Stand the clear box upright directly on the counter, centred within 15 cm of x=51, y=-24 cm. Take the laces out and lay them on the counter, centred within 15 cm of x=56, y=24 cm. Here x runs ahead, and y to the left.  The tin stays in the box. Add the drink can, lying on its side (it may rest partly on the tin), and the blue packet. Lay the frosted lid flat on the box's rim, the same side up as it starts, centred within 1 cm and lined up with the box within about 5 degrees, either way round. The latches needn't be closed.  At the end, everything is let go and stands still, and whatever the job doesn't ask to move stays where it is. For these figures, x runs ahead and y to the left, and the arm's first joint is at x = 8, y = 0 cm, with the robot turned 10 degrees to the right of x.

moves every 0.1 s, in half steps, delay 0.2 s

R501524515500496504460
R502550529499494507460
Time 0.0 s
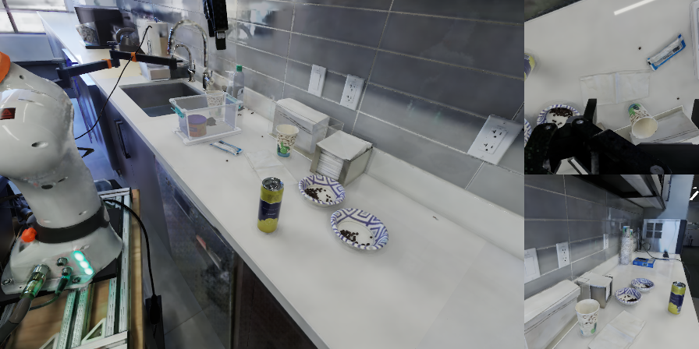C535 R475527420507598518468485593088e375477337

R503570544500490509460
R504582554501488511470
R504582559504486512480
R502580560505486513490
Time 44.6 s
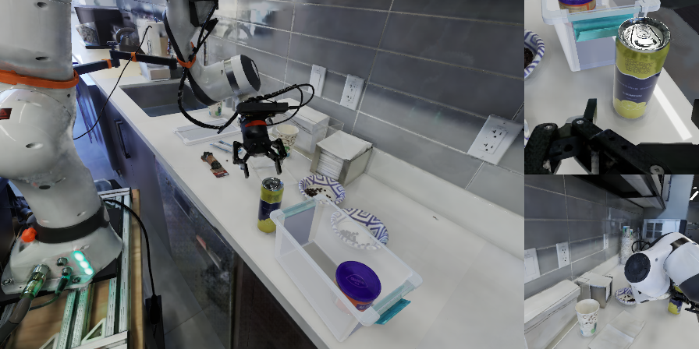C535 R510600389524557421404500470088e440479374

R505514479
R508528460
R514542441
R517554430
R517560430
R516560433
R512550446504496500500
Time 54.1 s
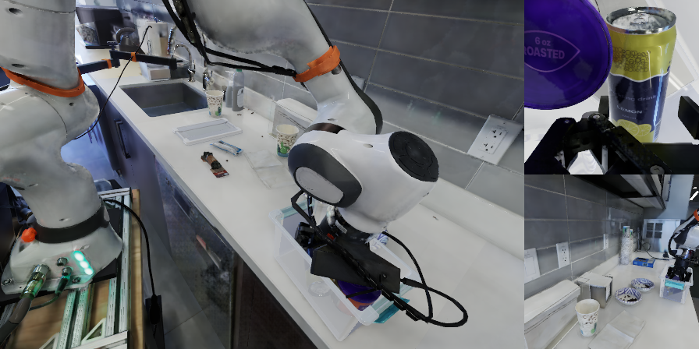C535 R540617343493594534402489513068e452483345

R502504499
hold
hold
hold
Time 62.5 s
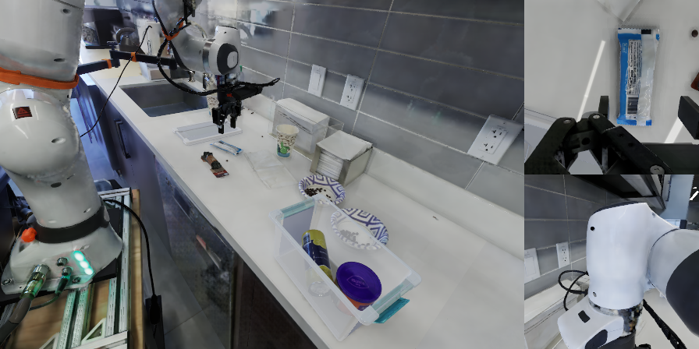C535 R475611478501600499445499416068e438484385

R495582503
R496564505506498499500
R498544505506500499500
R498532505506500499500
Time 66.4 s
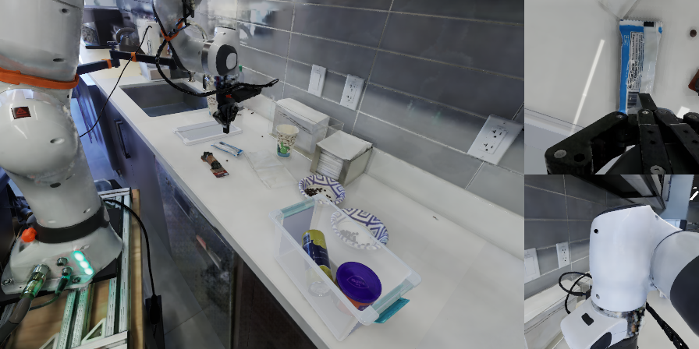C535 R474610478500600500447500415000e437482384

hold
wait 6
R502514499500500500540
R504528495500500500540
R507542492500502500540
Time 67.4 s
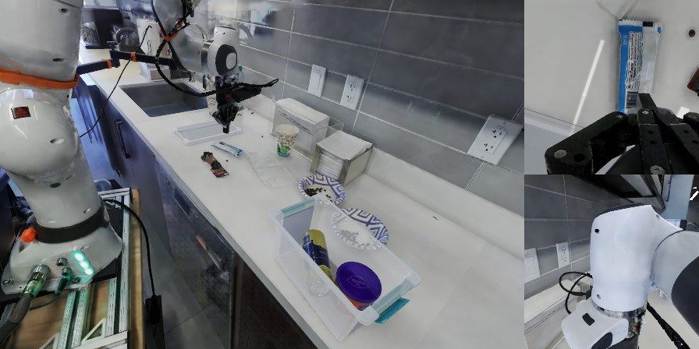C535 R474610478500600500447500415003e437482384

R509550491502502499540
R510560497504500498540
R508560502503500496538
R507558505503498496529
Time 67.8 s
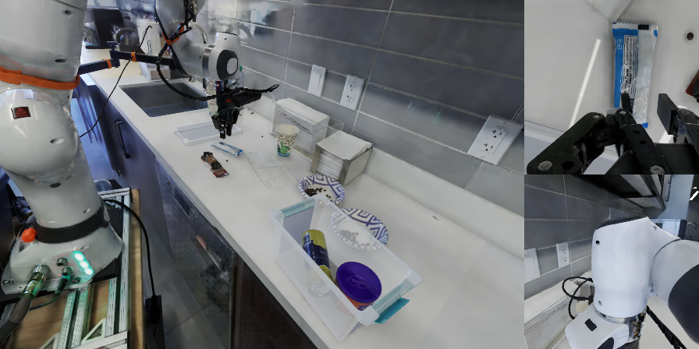C535 R474615475498600499446498416041e439484385

R506548508503500494519
R506542511503500494509
R506534511503502494500
R503530510503502494500
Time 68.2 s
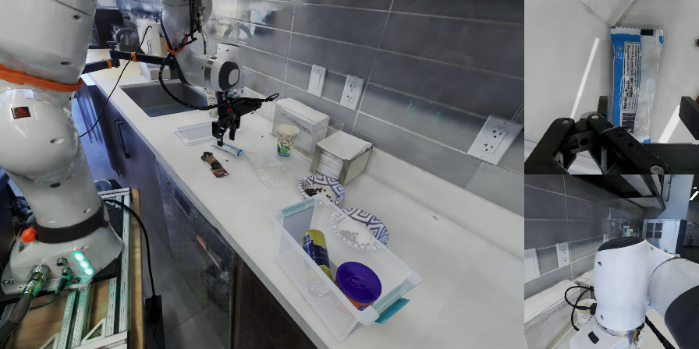C535 R475622475498600499447498415070e442486387

R503528510503502494500
R503526510503502494500
R503528510503502494500
R503522510503502494500
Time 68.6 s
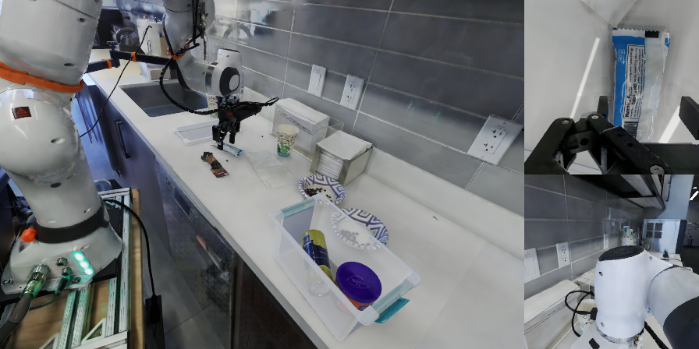C535 R475626475498600499447498415070e443488388

R503518510502502495500
R503512510502502495500
R504508512503502494460
R504508512502502492460
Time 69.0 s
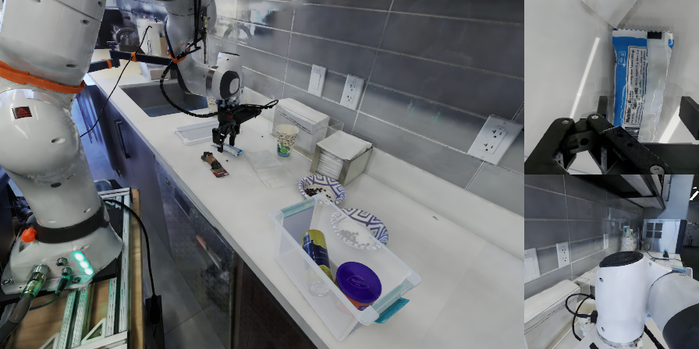C535 R474628475497600499447498415070e444489389

R504508512502502492460
R500508509502502495460
R500506504501502497460
R501502502500502500464
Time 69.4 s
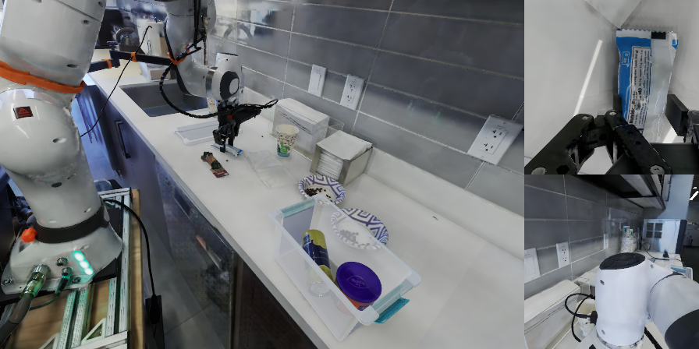C535 R475628476500600500447500415036e444489389

R503504501500502500464
R502504499500500500464
R502504499
R502504499
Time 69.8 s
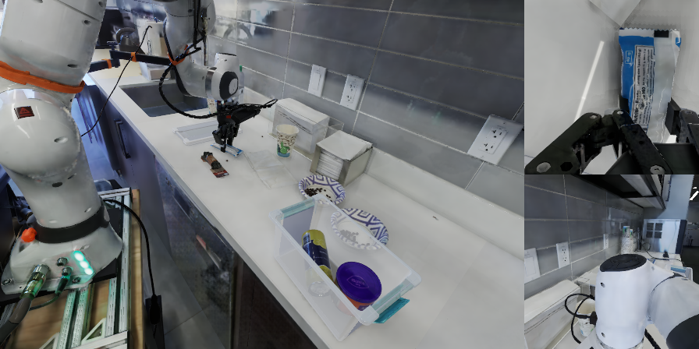C535 R475628476500600500446500416036e443489390

R502504499
R500504500
R500504500
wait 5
R500486500
R500470500
R500444500
R500418500
R499394498
R494376492
R490396489
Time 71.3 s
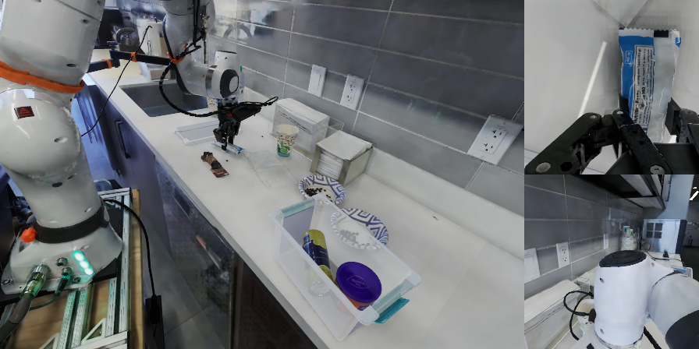C535 R476624478502600501446502416036e442487388

R488424486
R485452485497496504490
R484470483497496506490
R484474483497496506490
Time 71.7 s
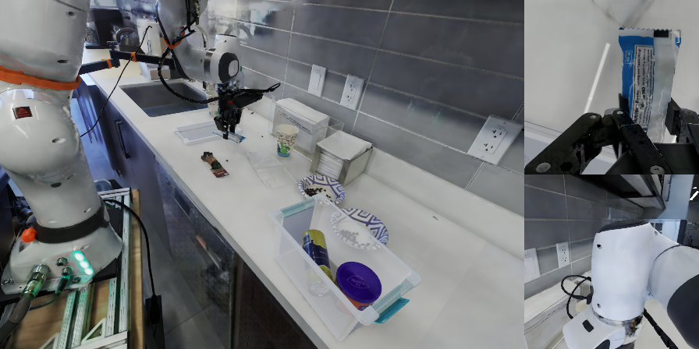C535 R477614478503600501445503416036e439484385

R488476486
R493478490
R494486492
R495494496
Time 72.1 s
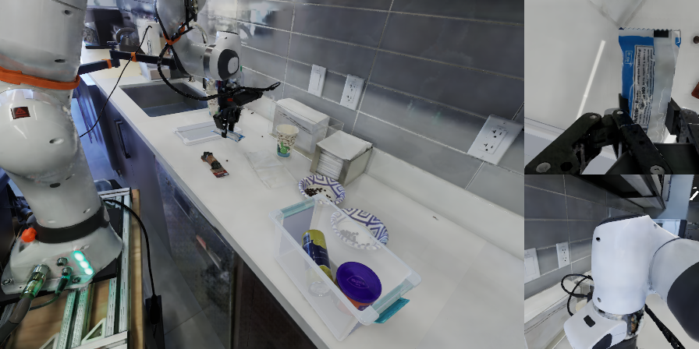C535 R475612477500600500446500416036e438483384

hold
hold
R501504502
R502504504
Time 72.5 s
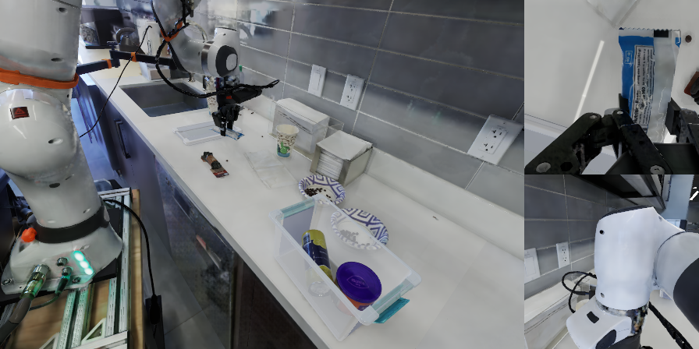C535 R475610476500600500447500415036e437482383

R502502504
R502502504
R502502504
R502502504
R502502504
R502502504
R516494478502504499490
R529486453502506499490
R540478429502508499490
R544470416503506496490
R543466410503506496490
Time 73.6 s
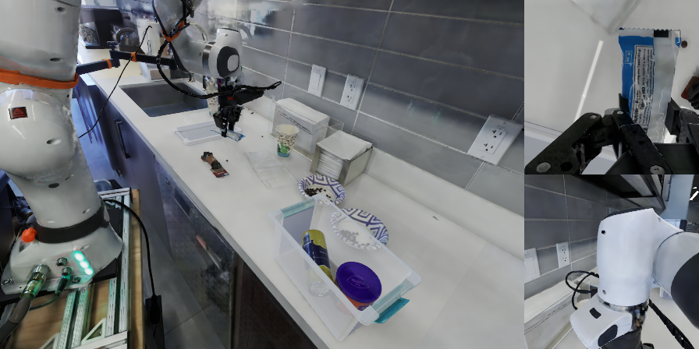C535 R478610472499600500444499417035e436481381

R540464409503506494490
R537464408503506494490
R537466408503506494490
R538466410503506494490
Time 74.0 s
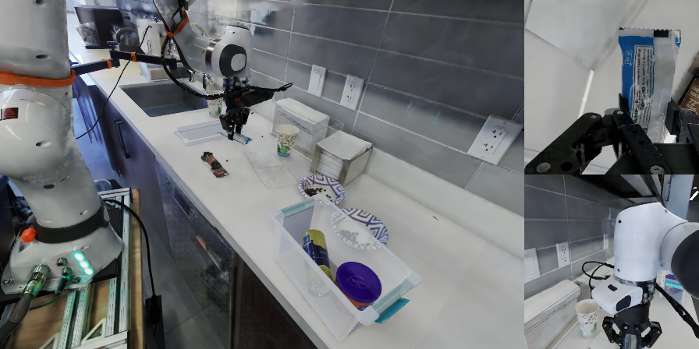C535 R485606459499600500441500419035e432477375

R538466410503506494490
R538466410503506494490
R539466411504506495490
R539466411504506495490
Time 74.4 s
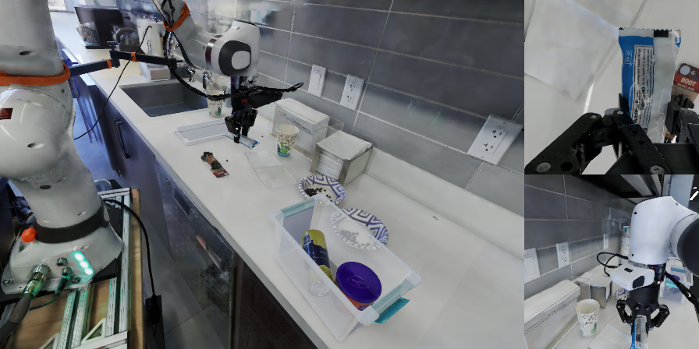C535 R491602446500600501438500421035e427474369

R539466411503506494490
R537468412502506495490
R535468412502506495490
R535468412503506496490
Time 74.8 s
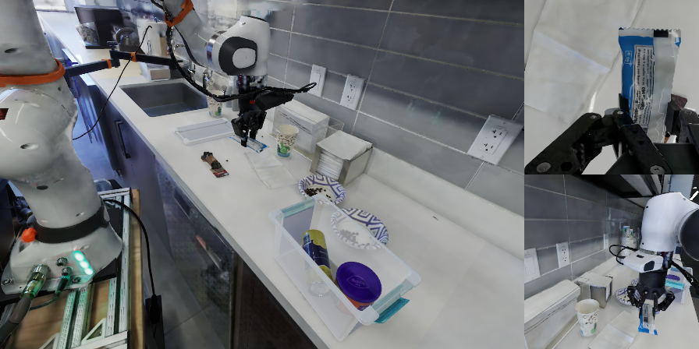C535 R498598434501600502435502424035e422472364

R535468412
R535468409501506497490
R534470410
R532472411500506500490
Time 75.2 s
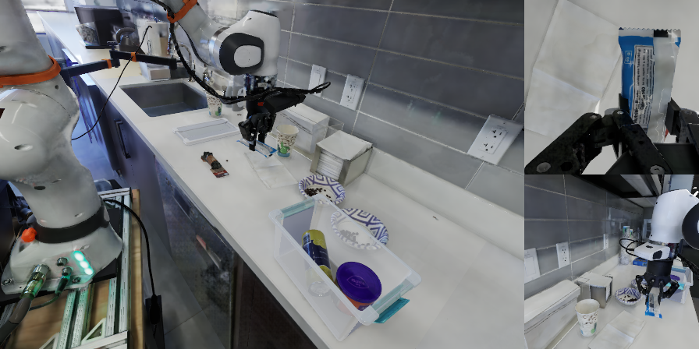C535 R505595421503600503432505426035e418470361

R530476412500506500490
R532478411500506500490
R530482412500506500490
R533484412500506500490
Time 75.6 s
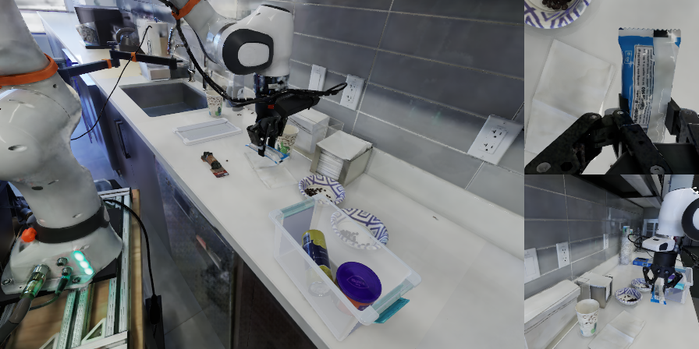C535 R512592408504600503430506429035e416470358

R533488412500506500490
R533490412500506500490
R535490412500506500490
R537490412500506500490
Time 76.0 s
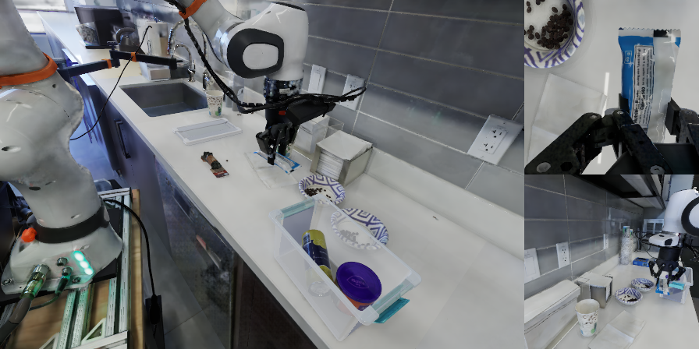C535 R518590395505600504427506432035e416470356

R538490414500506500490
R543490414502506499490
R545490415
R549494417500504500490
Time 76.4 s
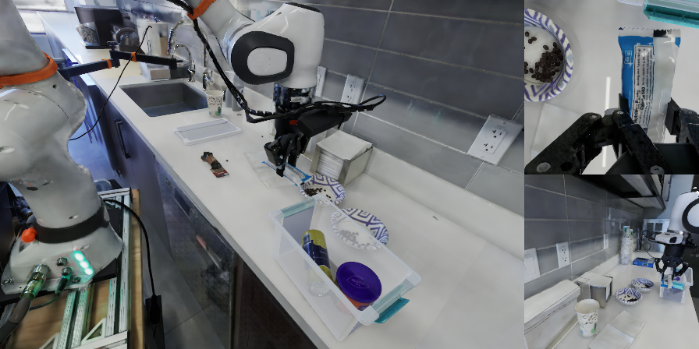C535 R523590382506600504424507435035e417470354

R552496418500506500490
R555498419
R555500419501506502490
R555500416
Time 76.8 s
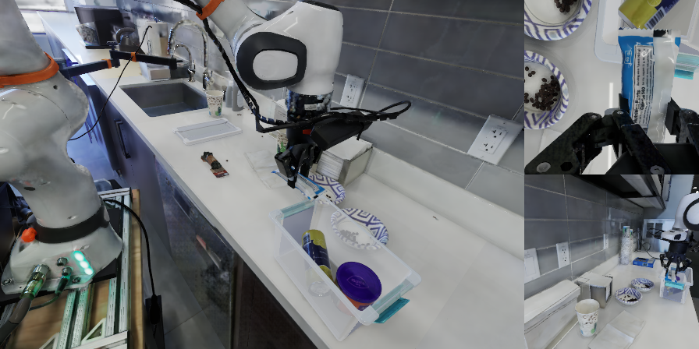C535 R530588369508600504422509438035e419470352

R555500416501506502490
R554500417501506502490
R554500417501506502490
R554500417502506504490
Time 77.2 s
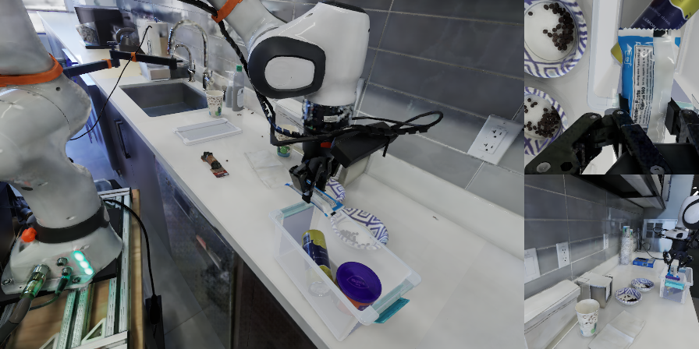C535 R537588355509599504420510441035e424471351

R554500417502506504490
R554502417502506504490
R555504416501506502490
R553506420
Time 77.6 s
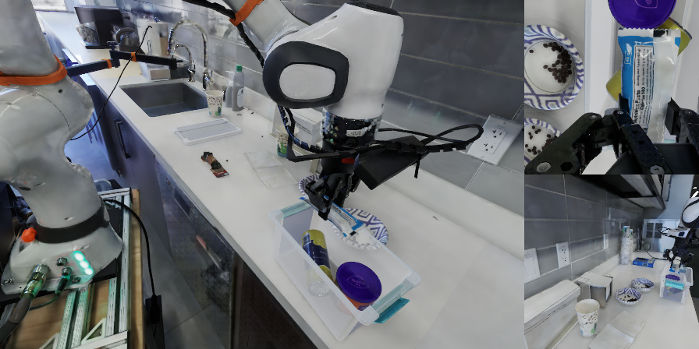C535 R543588343510599505418511444035e429472349

R549526426502504504490
R546546433502504504490
R535544454
R528558472
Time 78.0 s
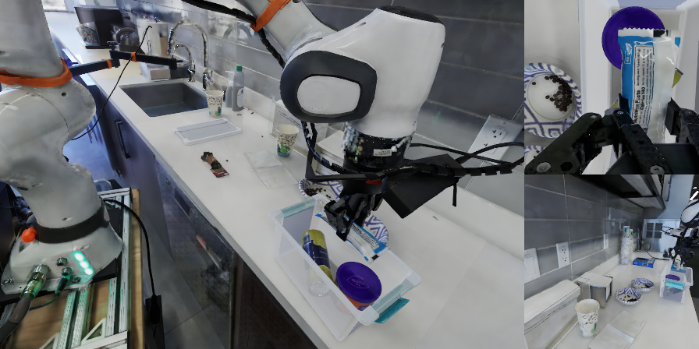C535 R549590331511599505416512447035e436474348

R522562486
R520562494
R518558495
R516548496
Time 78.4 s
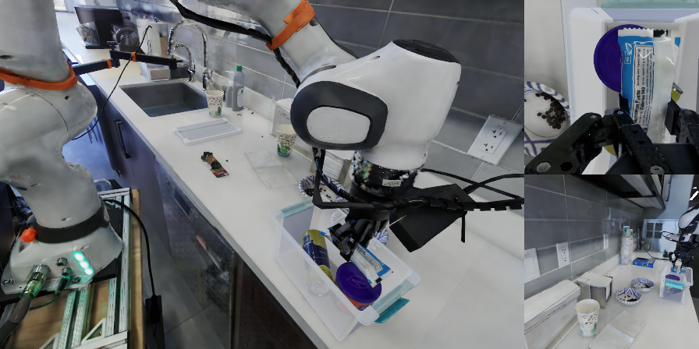C535 R550598328508599506415510448035e442477347

R514540497
R511532499
R511528499
R509522500
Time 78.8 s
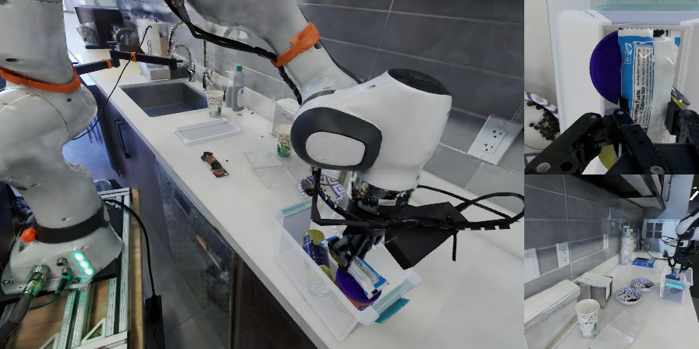C535 R551604327508600505415510448035e446479347

R507522501
R507522501
R505524502
R505520502
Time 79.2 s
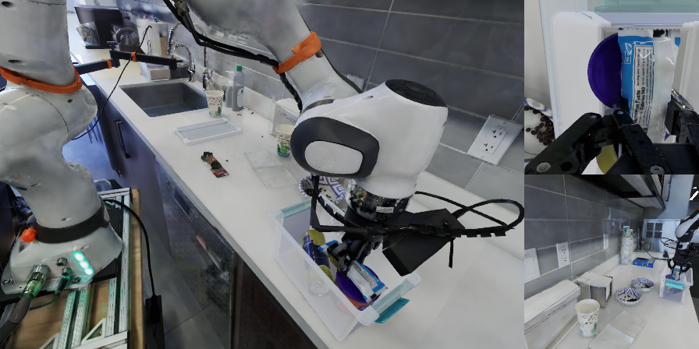C535 R551607327508600505415510448035e448480347

R505516502
R505510502499500498521
R505506502499500498521
R505506502499500498521
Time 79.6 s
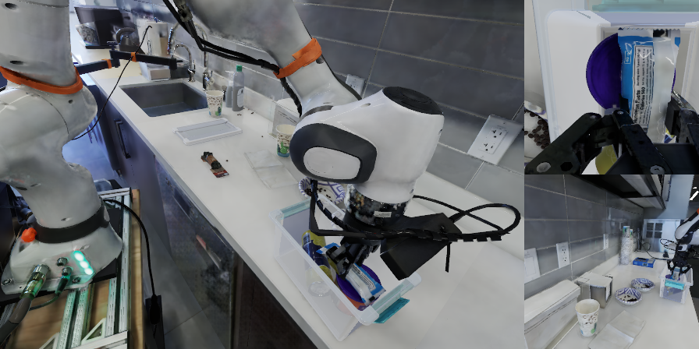C535 R551609327508600505415510448035e449480347

R505506502499500498514
R505506502
R503506501
R502504499
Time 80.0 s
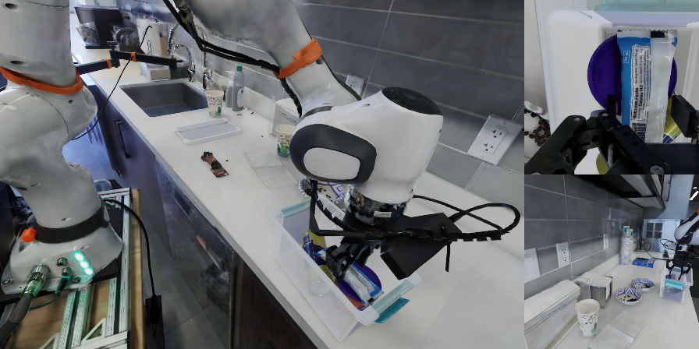C535 R552609327509599505415510448056e449480347

hold
hold
hold
hold
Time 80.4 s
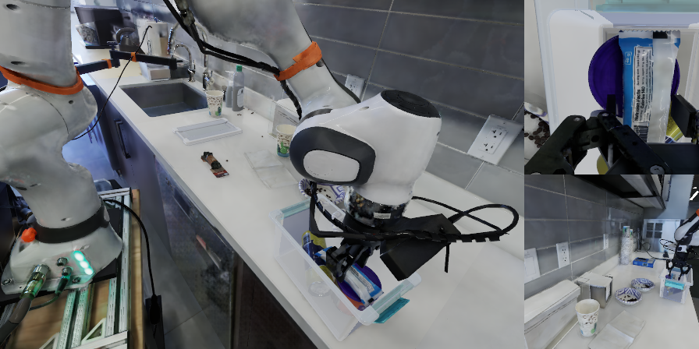C535 R552610327509599505415510448056e449480347

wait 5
R500456500
R500412500
R490386512500502500500
R478374523497506504500
R459400547496512505479
R446434569495518507479
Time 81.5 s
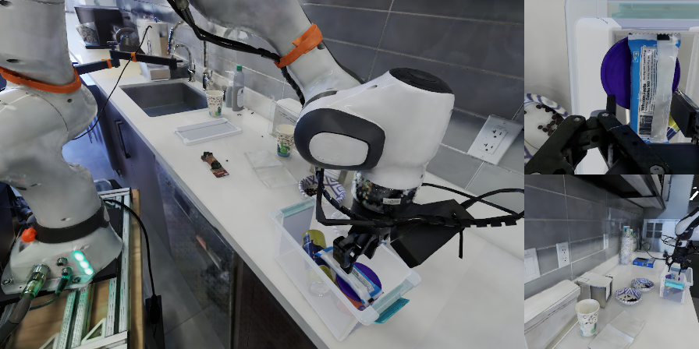C535 R554598328511599505415512448056e444478347

R443466571493516508482
R436488577494518510492
R432496577491520509500
R433496574491522509500
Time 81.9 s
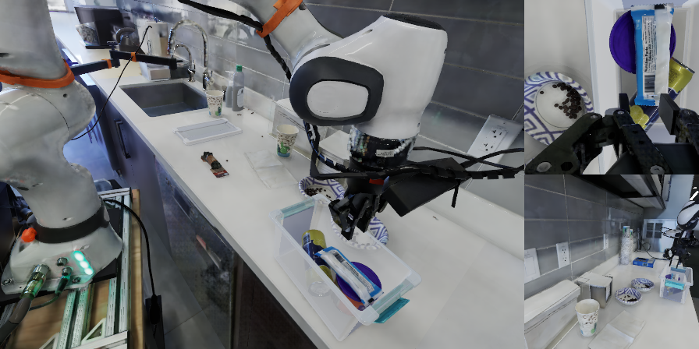C535 R550590338510599503412510454035e436474349

R430494578491522509500
R431490579492522506500
R433490574492522506500
R431490575492524506500
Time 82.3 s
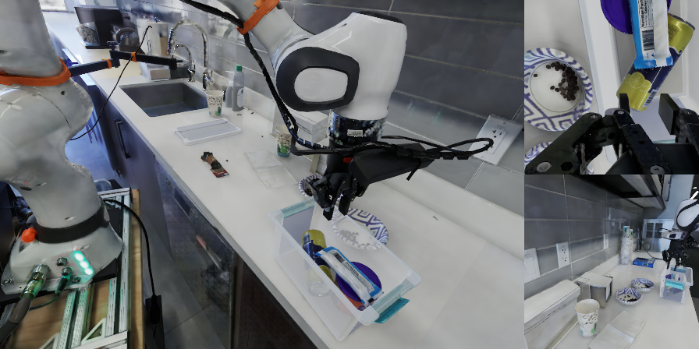C535 R543590351508600499407507463035e431473351

R431490575490524507500
R434490571490524507500
R434492571490522507500
R435494570490524507500
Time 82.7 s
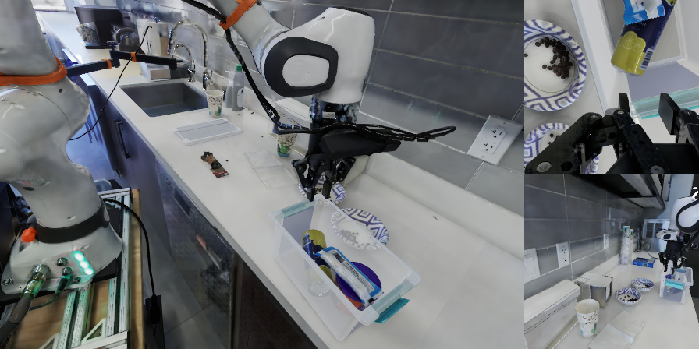C535 R536590364506600496404504473035e427471353

R438494567490522507500
R439496568490522507500
R439498568490524507500
R442498565490522507500
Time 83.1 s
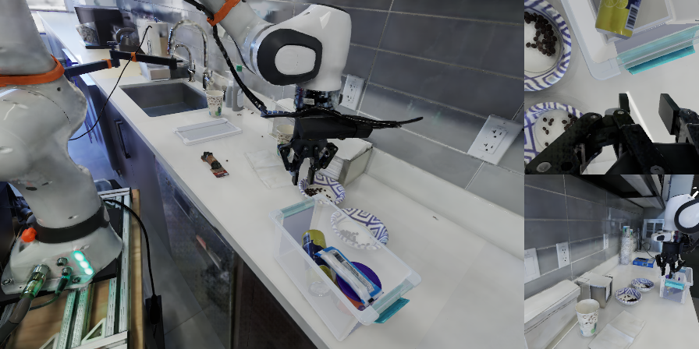C535 R529590377502600494401501483035e425471355

R442500565489522508500
R442502567489524508500
R446502565490522507500
R448504568491522509500
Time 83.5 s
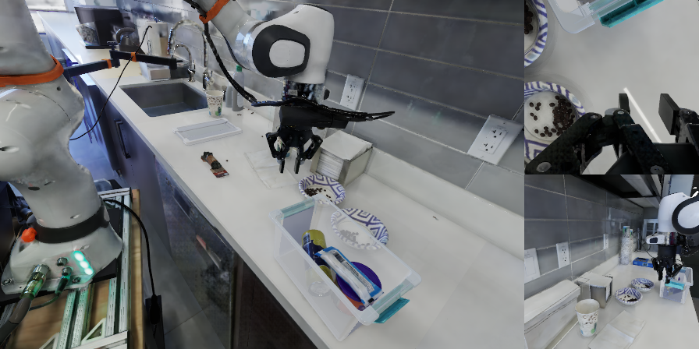C535 R522591389498600491400498494035e424471357

R449506570491524509500
R453508570492524511500
R454510576494524510500
R454510581495524512500
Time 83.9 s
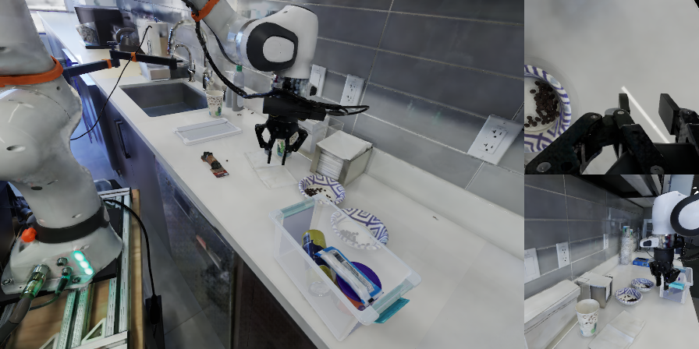C535 R515592400495599489400495504035e424471359

R455510578495524512500
R454510581495524512500
R455510582493524513500
R456510580493524513500
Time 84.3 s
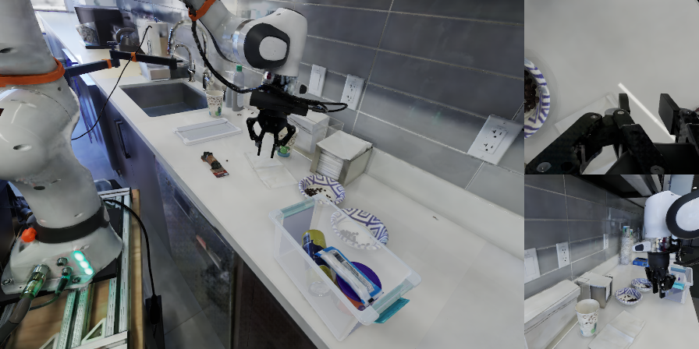C535 R508594413491599489401492514035e426472362

R457510581493524513500
R455512582493526513500
R458512579493524513500
R457512581493524513500
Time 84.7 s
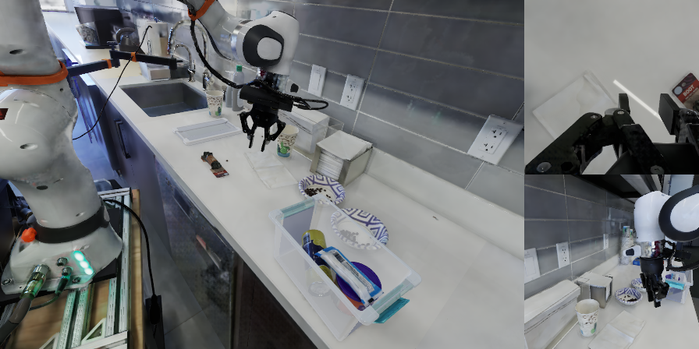C535 R502596425486598489404489524035e429473366

R455510582493524513500
R456510580493524513500
R455510582493524513500
R455510582493524513500
